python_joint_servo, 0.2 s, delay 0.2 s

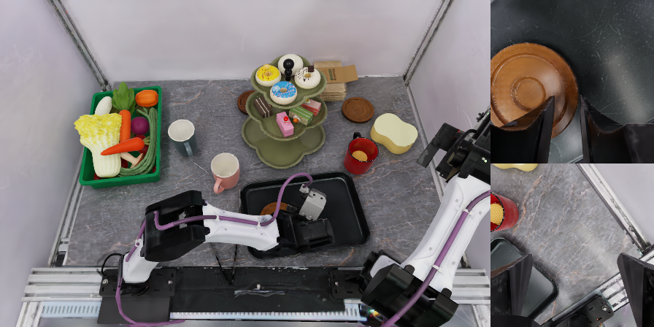R joints -37 60 70 -58 0 0, 206 -455 253, 54 -38 -75, -58 -81 -1, 92. L joints -80 121 79 -27 -39 -43, 157 -114 29, 67 -19 -72, -42 -89 -16, 25. Camera -167 -26 940, 50 5 -86, 2 -100 -5
right.servo_j([-0.650, 1.050, 1.221, -1.020, -0.006, -0.009])
right.gripper.move(0.092)
left.servo_j([-1.400, 2.106, 1.382, -0.467, -0.674, -0.758])
left.gripper.move(0.025)

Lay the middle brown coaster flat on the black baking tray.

right.gripper.move(0.093)
left.servo_j([-1.364, 1.877, 1.469, -0.747, -0.678, -0.703])
left.gripper.move(0.026)
